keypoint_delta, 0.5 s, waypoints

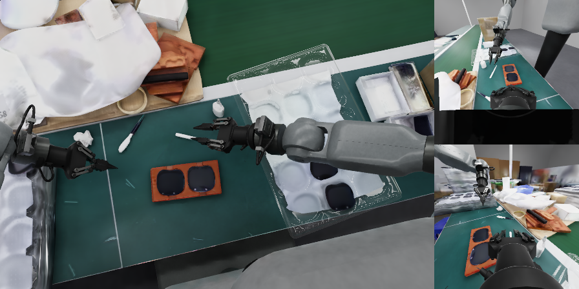R -59 979 312, -86 48 19, 23 1 97, 31. L -262 946 209, 79 62 -5, -6 0 -100, 0. Camera 1056, 0 96 28, 100 0 0

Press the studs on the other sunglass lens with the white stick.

R508489502498500497500499506 L500501499501499501500499501
